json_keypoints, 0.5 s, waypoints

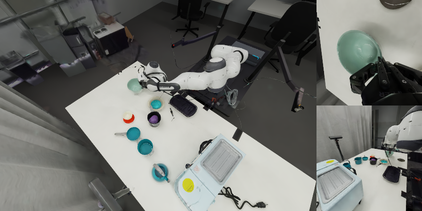R 503 -471 83, 11 -36 -92, -26 89 -38, 4. Camera 970 154 990, -39 -36 -85, -67 74 -1
{"arm": {"points": [489.9, -427.3, 193.8, 506.5, -481.6, 87.4, 500.2, -460.3, 78.2]}}

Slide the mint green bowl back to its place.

{"arm": {"points": [489.6, -426.8, 195.3, 506.0, -481.2, 89.1, 500.8, -463.3, 81.1]}}
